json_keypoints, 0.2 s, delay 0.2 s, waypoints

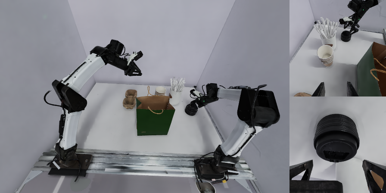R 413 -389 90, 42 27 -87, -53 85 1, 87. L 401 49 368, 18 -84 -52, -98 -22 1, 31. Camera -177 12 696, 74 0 -67, 3 -100 3
{"right": {"points": [362.3, -421.9, 193.8, 441.3, -435.0, 89.5, 384.6, -343.8, 90.4]}, "left": {"points": [379.1, 149.4, 430.4, 376.4, 43.5, 368.5, 425.8, 54.7, 367.9]}}

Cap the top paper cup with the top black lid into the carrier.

{"right": {"points": [362.6, -422.2, 182.5, 442.4, -436.3, 78.8, 385.5, -344.3, 78.9]}, "left": {"points": [378.4, 149.5, 430.6, 376.9, 43.6, 369.1, 425.2, 54.7, 368.7]}}
